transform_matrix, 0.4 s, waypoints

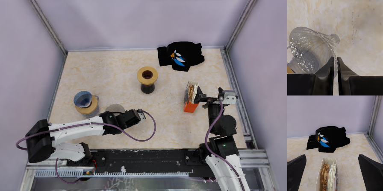R 243 -298 284, 98 -5 19, -4 -100 -7, 91. L 181 132 85, 56 -4 -83, -78 -36 -51, 5. Camera -157 -31 955, 49 3 -87, 0 -100 -4
right matrix: -0.190 -0.039 0.981 0.243 -0.062 -0.997 -0.051 -0.298 0.980 -0.070 0.187 0.284; gripper: 0.091
left matrix: 0.276 -0.782 0.558 0.181 -0.932 -0.361 -0.044 0.132 0.236 -0.508 -0.829 0.085; gripper: 0.005

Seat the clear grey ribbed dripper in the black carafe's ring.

right matrix: -0.191 -0.038 0.981 0.243 -0.062 -0.997 -0.051 -0.298 0.980 -0.070 0.188 0.284
left matrix: -0.035 -0.847 0.530 0.268 -0.965 -0.110 -0.239 0.067 0.261 -0.519 -0.814 0.234; gripper: 0.000
